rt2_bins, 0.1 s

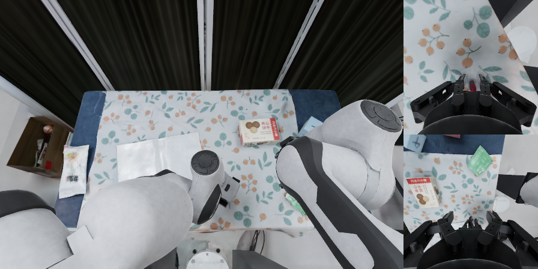R 359 -225 222, -5 19 -98, -100 -6 4, 78. L 319 -36 23, -6 -9 -99, -88 48 1, 32. Camera 194 -20 864, 39 5 -92, 6 -100 -3

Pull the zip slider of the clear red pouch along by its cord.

0 128 128 128 128 128 128 21 128 128 128 128 128 128 160
